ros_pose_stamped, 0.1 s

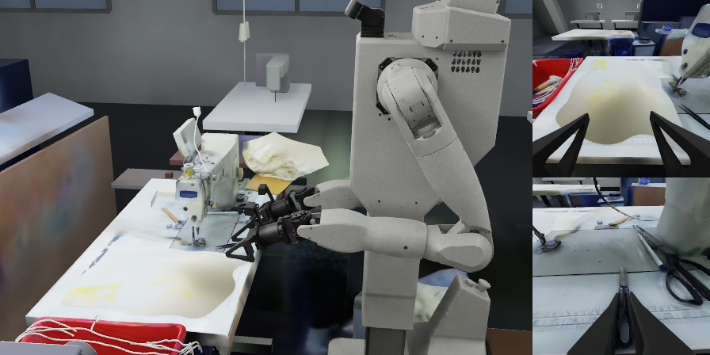R 463 -154 14, 89 -4 -46, -5 -100 0, 17. L 450 249 117, 93 1 -36, 1 -100 0, 89. Camera 141 1729 869, 14 -93 -34, -99 -14 0
right_pose: {position: {x: 0.4632, y: -0.1535, z: 0.0138}, orientation: {x: 0.854, y: -0.020, z: 0.520, w: 0.013}}
right_gripper: {position: 0.0171}
left_pose: {position: {x: 0.4499, y: 0.2493, z: 0.1169}, orientation: {x: -0.824, y: -0.003, z: -0.567, w: 0.001}}
left_gripper: {position: 0.0894}

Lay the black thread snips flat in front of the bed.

right_pose: {position: {x: 0.4639, y: -0.1522, z: 0.0113}, orientation: {x: 0.851, y: -0.021, z: 0.524, w: 0.011}}
right_gripper: {position: 0.0331}
left_pose: {position: {x: 0.4501, y: 0.2515, z: 0.1170}, orientation: {x: -0.824, y: -0.003, z: -0.567, w: 0.001}}
